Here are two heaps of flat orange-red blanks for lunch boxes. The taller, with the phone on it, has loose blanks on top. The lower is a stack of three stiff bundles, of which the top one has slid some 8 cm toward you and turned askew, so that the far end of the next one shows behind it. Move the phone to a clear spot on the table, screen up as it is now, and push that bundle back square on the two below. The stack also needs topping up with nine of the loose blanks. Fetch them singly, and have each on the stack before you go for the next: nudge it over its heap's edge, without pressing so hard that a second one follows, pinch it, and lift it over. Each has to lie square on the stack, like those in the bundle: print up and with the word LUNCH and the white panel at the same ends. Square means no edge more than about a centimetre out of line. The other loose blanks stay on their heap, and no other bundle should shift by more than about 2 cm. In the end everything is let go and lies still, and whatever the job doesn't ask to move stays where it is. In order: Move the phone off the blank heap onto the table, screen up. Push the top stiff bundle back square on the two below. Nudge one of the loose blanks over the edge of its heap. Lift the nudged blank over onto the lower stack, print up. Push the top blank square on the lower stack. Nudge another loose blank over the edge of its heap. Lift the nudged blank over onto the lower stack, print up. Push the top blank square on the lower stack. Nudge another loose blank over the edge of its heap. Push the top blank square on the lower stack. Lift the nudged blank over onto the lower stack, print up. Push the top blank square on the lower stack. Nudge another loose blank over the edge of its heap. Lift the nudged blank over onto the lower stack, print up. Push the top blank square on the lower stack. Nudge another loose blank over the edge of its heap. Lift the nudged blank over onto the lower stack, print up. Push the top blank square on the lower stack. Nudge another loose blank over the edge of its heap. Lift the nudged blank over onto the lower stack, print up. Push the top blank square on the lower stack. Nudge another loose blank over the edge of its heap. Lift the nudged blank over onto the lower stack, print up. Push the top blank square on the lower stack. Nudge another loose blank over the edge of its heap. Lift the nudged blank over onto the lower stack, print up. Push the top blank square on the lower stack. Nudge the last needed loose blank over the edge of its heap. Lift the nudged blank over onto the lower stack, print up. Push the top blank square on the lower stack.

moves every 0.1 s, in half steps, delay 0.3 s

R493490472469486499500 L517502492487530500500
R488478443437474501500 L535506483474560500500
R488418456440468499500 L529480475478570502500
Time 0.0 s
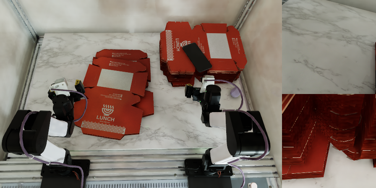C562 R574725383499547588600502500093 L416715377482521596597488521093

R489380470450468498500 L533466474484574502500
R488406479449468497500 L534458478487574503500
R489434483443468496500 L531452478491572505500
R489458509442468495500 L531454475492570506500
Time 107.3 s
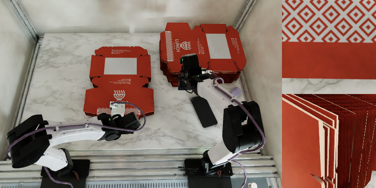C562 R553714392501575567501567425092 L477728334504586552600498496093

R493500526507498502500 L476496460507494505500
R494502535507498502500 L468488446517490505500
R497500538508498504500 L458484434521488507500
R498510527507498502500 L449474428529484508500
R497520510504498502500 L442466426537482509500
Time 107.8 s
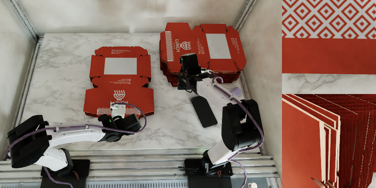C562 R553715394501575566501566425092 L479727333505584554600497495093

R492514493507496502500 L457472419534490511500
R489506483508496501500 L471478418531496511500
R488508466506494501500 L472486451521494511500
R488498459508496501500 L459492484516490513500
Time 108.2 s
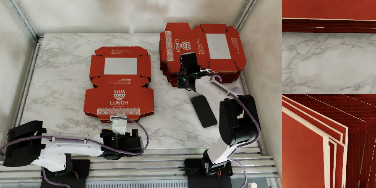C562 R553717396502575566500566425092 L482722320509575565600493494093

R490494449506496501500 L448492508511488514500
R491496443 L450494511508492517500
R494498444 L455496507506494518500
R495500442 L457496506506496518500
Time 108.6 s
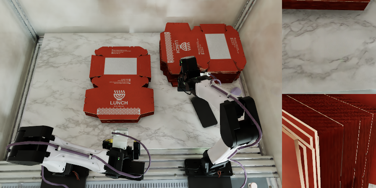C562 R553720393502574567501567426092 L484721311512569571599491493093

R496504440498500501500 L459496507506498518500
R499508437496500501500 L465498504505500516500
R494472457502498503500 L471500502503500513500
R490436475511498504500 L478502502501500512500
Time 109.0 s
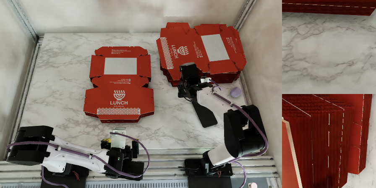C562 R553720385502574567502567426092 L482720311509568573600492495093

R485424494535496508500 L484502502501500507500
R480424510554494513500 L490502500
R474436513564494516500 L494504499
R468444515566492516500 L497504500
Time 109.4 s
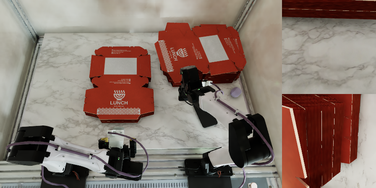C562 R553716381501573569502568427092 L479720312505567574600497496093

R461444518568490518500
R463440521572488520500
R466436519574488523487
R467438513574486523487
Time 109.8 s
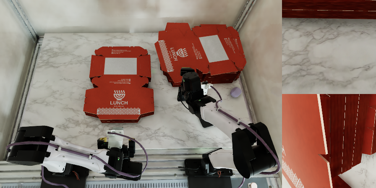C562 R550712381496556583500583444092 L478720312504567574600499496093

R467444506569484522479
R466442502566482522486
R467466500548484516479
R469492499530484509486
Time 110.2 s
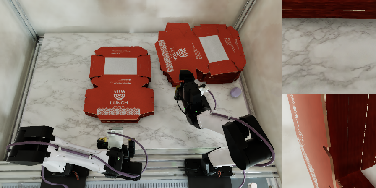C562 R548712384490534594495594466077 L478720312504567574600499496093

R473484495523486507493
R477474490519486505500
R479464486518488506500
R480470485514488504500
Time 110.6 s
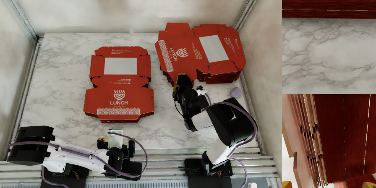C562 R546715386488521597491597478053 L478720312504567574600499496093

R482478484512488503500
R482480484510488503500
R484482487508490501500
R488484491507494502500
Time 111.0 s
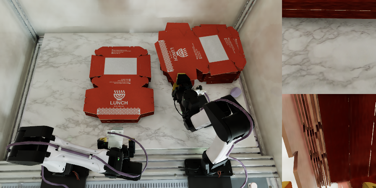C562 R545714387487517598490598482053 L478720312504567574600499496093

R493484495506496501500
R499488498
R500492500
R503492500
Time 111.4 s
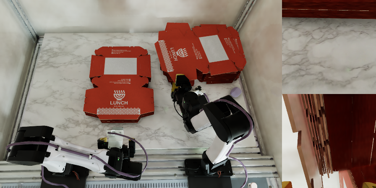C562 R543713385483514597490598484053 L478720312504567574600498496093

R503494500
R503496500
hold
R503506500
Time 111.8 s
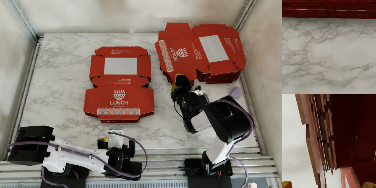C562 R543712385482513597491598485053 L478720312504567574600498496093

R503506500
R503506500
R503506500
R500506500
R500506500
R500506500
R503494500509500483461
R501484502521498465461
R500484500522498473467
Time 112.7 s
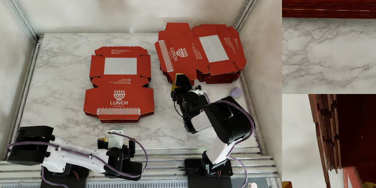C562 R543711385482512598490599486053 L478720312504567574600498496093

R501490502516500485486
R500482500512500496500
R501484502
R494456502508496501500
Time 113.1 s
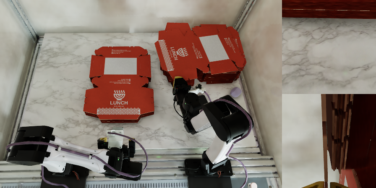C562 R543709385481507598501600493002 L478720312504567574600498496093

R485428504515492503500
R476438483511476501500
R467466462502460499500
R461486444496448495500
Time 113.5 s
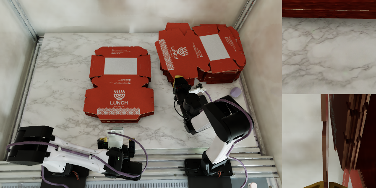C562 R543707385481505598502600495001 L478720312504567574600498496093

R459498435493446495500
R451498432498442497500
R447496430500442497500
R448494431503442498500
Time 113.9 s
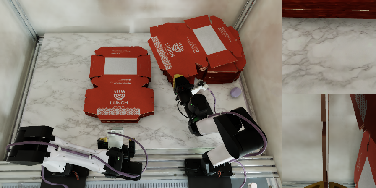C562 R539698379465499594501600501001 L478720312504567574600498496093

R452490433506442498500
R453496438504442499500
R456508438502442499500
R454500445504442499500
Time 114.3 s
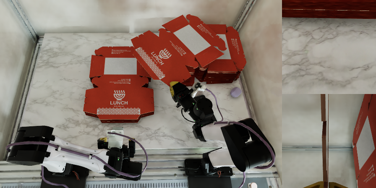C562 R532697369441500581501600501001 L478720312504567574600498496093

R454490452508442501500
R457486455511442501500
R459480458514444502500
R458484454514442502500
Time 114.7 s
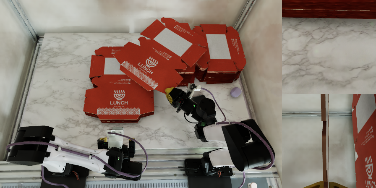C562 R526699360422501563501600499001 L478720312504567574600498496093

R456492448514442502500
R455506443510442500500
R456512441507442499500
R458508444508444497500
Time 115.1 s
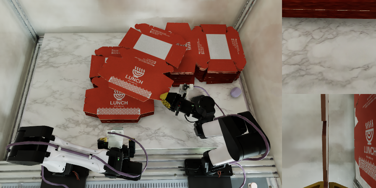C562 R520701353408501539501600500001 L478720312504567574600498496093

R458506447508446497500
R467516462510458497500
R476536476509470495500
R488568484499482493500
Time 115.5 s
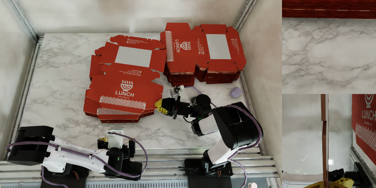C562 R514703344401502514502600500001 L478720312504567574600498496093

R493582488495490491500
R495558494499494496500
R496528495
R496502495508496501500
